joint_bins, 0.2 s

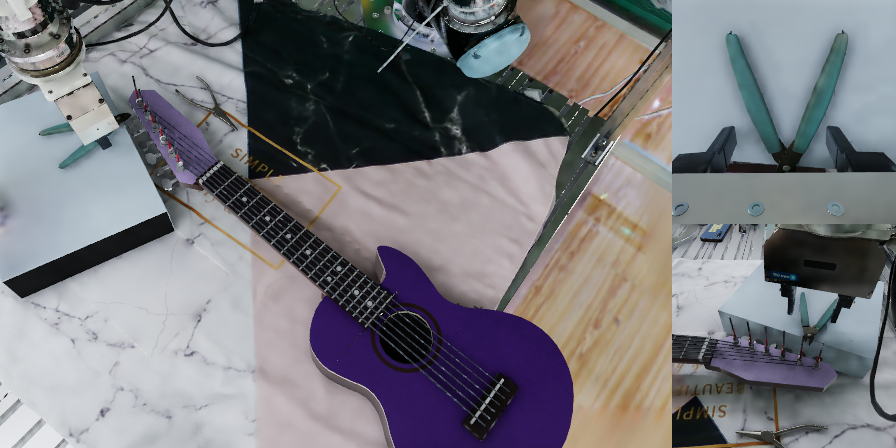R joints -30 -68 81 -99 -91 -13, 584 -217 82, -6 2 -100, -29 -96 0, 67. Camera 795 335 758, -40 -24 -88, -61 79 6

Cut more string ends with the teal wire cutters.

127 127 132 121 129 127 156
